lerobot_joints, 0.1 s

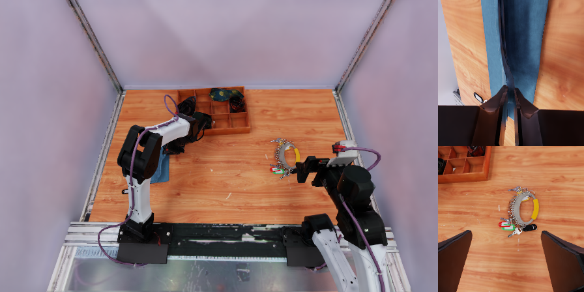R joints 10 18 46 -46 1 8, 176 -271 263, 94 15 -32, 12 -98 -13, 88. L joints -26 116 79 -57 -44 -27, 332 264 54, 24 65 -72, 8 -75 -65, 9. Camera -174 2 954, 51 3 -86, 2 -100 -2
{"right_j1.pos": 10.0, "right_j2.pos": 18.4, "right_j3.pos": 46.3, "right_j4.pos": -45.9, "right_j5.pos": 0.6, "right_j6.pos": 7.5, "right_grip.pos": 100, "left_j1.pos": -25.5, "left_j2.pos": 116.1, "left_j3.pos": 78.5, "left_j4.pos": -56.9, "left_j5.pos": -44.4, "left_j6.pos": -26.8, "left_grip.pos": 10}

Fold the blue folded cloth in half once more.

{"right_j1.pos": 10.0, "right_j2.pos": 18.4, "right_j3.pos": 46.3, "right_j4.pos": -45.9, "right_j5.pos": 0.6, "right_j6.pos": 7.5, "right_grip.pos": 100, "left_j1.pos": -27.2, "left_j2.pos": 117.9, "left_j3.pos": 80.6, "left_j4.pos": -61.2, "left_j5.pos": -48.7, "left_j6.pos": -29.0, "left_grip.pos": 0}
